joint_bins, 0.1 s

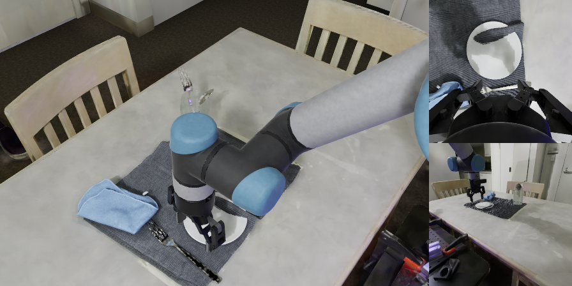R joints -179 -69 120 -142 -90 99, 504 140 47, 2 0 -100, -99 14 -2, 85. Camera 161 497 803, 45 -54 -71, -77 -63 0

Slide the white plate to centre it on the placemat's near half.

128 129 128 129 128 116 255
